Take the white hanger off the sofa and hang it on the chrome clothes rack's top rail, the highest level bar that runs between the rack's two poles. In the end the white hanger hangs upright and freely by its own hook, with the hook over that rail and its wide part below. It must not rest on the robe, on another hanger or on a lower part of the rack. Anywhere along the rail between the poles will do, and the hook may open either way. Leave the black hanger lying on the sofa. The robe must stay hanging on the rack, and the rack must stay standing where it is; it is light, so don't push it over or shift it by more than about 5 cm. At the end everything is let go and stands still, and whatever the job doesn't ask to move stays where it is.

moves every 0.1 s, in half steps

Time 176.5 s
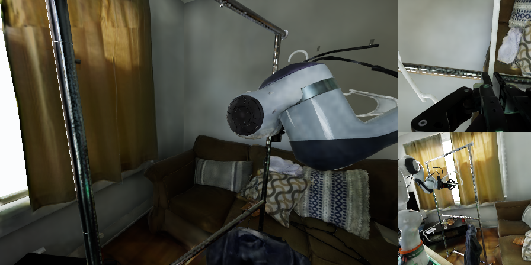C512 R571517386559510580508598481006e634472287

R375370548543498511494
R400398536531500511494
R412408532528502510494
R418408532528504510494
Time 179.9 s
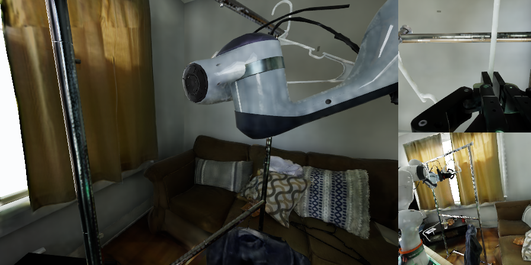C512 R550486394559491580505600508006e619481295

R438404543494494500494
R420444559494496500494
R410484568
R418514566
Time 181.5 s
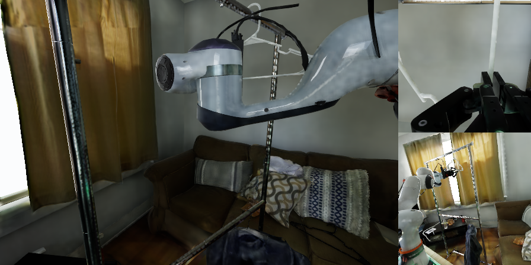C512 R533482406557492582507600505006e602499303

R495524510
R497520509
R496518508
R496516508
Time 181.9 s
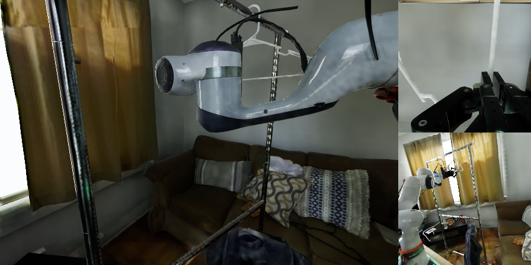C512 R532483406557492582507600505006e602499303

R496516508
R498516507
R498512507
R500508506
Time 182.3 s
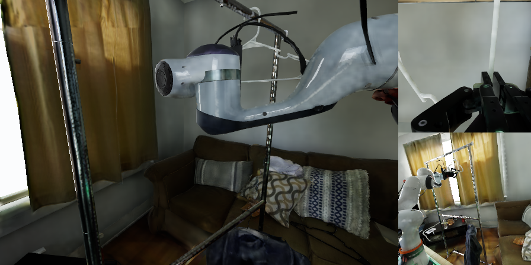C512 R532485407557493582505600505006e602500303

R500504506
R499500504
hold
hold
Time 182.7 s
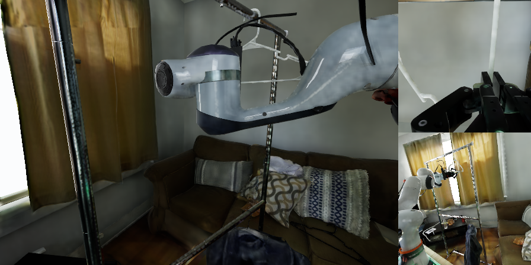C512 R532485407557493582505600505006e602500303

hold
hold
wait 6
R499500498500500500540
R499500496500500500540
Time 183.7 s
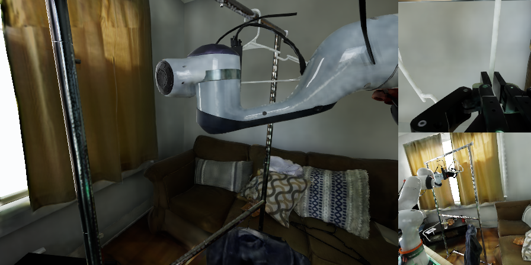C512 R532485407557493582505600505013e602500303

R496500493500500500540
R492500488500500500540
R479500467500500500540
R467500448500500500540
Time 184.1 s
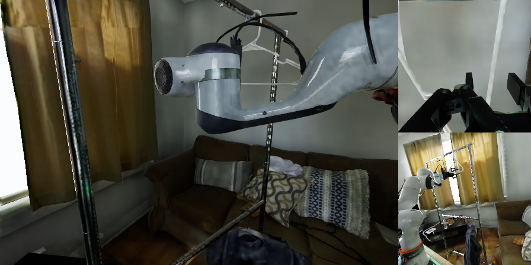C512 R531485406556494582504600505049e601500302

R467498416499500498540
R476496392499504498531
R499490379499504498522
R522484376499504496513
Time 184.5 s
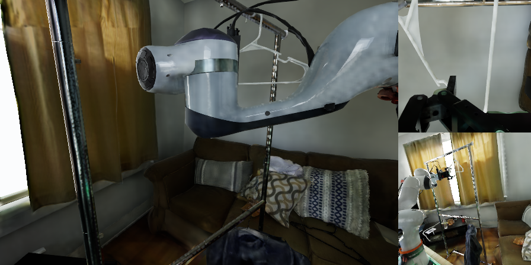C512 R526484392556495583503600504083e600499297

R536480388
R545478402
R540484435
R532492463505502496500
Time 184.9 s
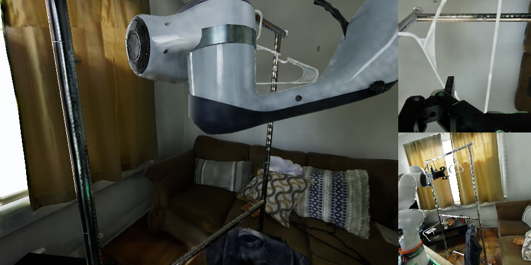C512 R529481379556496583504600502084e604492292

R526500481506502498500
R520504490506504498500
R518506492506504498500
R517504495506504498500
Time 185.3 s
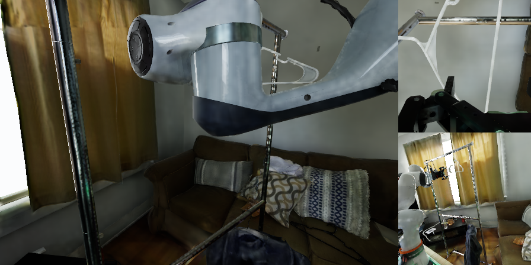C512 R530482378556495583504600503084e605491292

R513500496
R509496495
R505494496
R501494497
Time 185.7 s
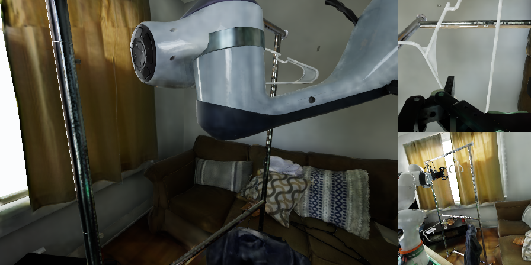C512 R532482377557494582505600505084e606490292

hold
hold
hold
hold
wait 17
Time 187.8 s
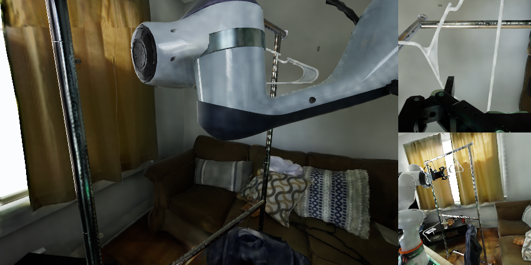C512 R532481377557493582505600505084e607489292

hold
hold
hold
hold
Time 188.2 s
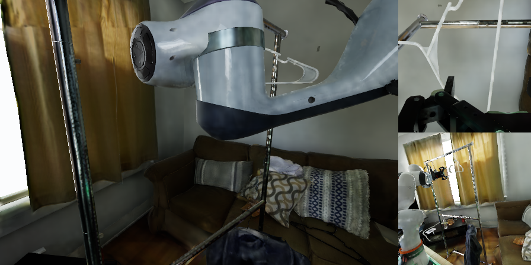C512 R531481377557493582505600505084e606490292

hold
hold
hold
hold
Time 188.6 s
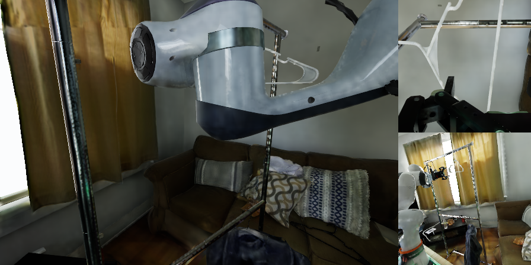C512 R531481377557493582505600505084e606490292

done
